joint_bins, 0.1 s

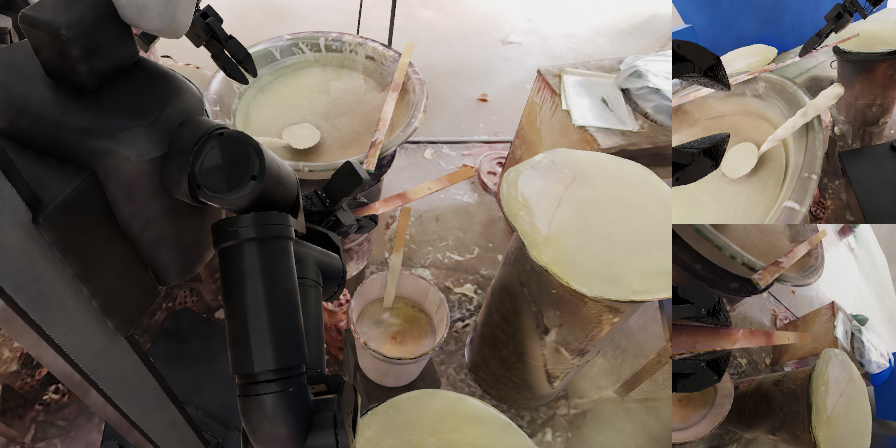R joints 53 -32 4 -155 -53 9 -58, 293 -273 938, 76 -24 -60, -47 -84 -26, 27. L joints -68 50 -59 -80 -30 -74 -34, 437 87 1042, -2 -74 -67, 23 65 -73, 50. Camera -321 -506 1741, 55 27 -79, 45 -89 0

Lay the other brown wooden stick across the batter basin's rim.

120 120 126 128 132 133 132 0 124 125 114 116 142 151 102 138
